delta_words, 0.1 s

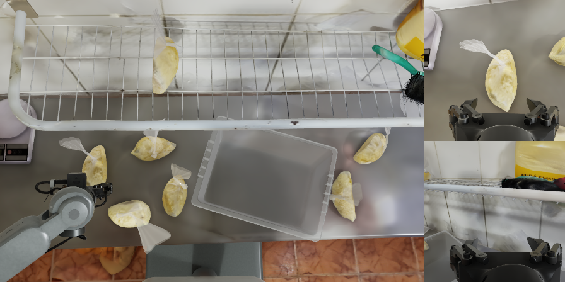R 558 771 135, -50 28 82, 86 3 51, 89. L -350 1045 171, -20 91 37, 98 18 7, 89. Camera 1158, 2 96 28, 100 -2 0

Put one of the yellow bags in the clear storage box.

L left 2 down 8 away 9 tipaway 0
